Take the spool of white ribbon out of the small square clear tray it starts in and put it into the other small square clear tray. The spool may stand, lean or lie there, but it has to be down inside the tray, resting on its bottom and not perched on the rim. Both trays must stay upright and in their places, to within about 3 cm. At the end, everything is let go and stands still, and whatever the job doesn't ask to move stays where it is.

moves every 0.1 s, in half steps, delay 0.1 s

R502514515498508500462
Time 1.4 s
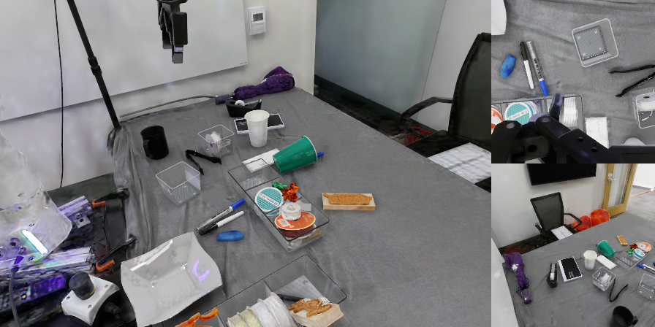C534 R457551424480598505460488591084e359475378

R502528532499518498462
R505556563495534497464
R506580590495546495474
R508602615493558494482
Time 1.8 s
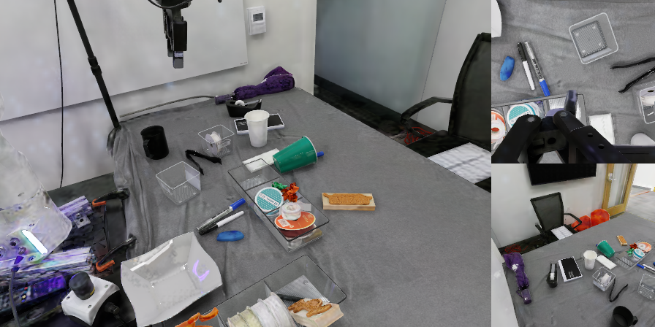C534 R457555428482598505469490595060e360475379

R509616628493568494491
R508622634493572494500
R509622636493574494500
R510622634493576494500
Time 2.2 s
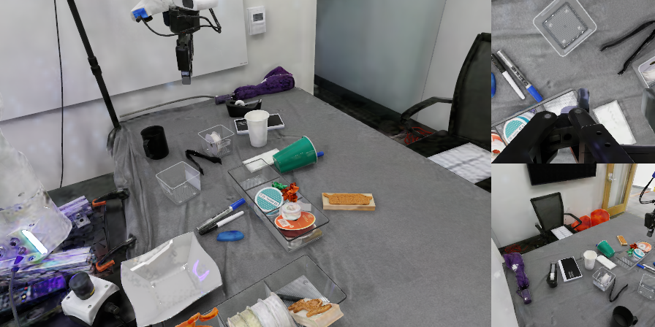C534 R459574449488599505505495600046e368475386

R512624633493576494500
R514628627491576494500
R517632622489576493500
R518638616489576493500
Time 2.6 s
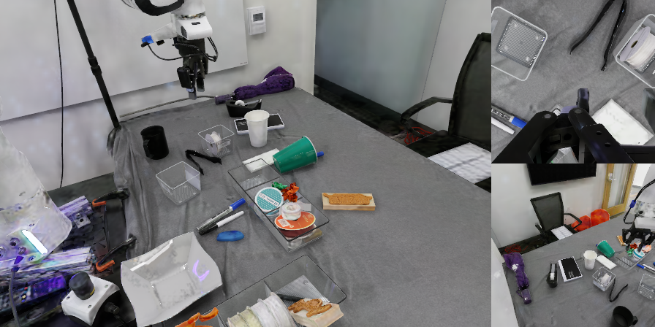C534 R459591465493600506539498592046e378477394

R523640615490576491500
R524638603489570493500
R523636590491566494500
R524614568493548494500
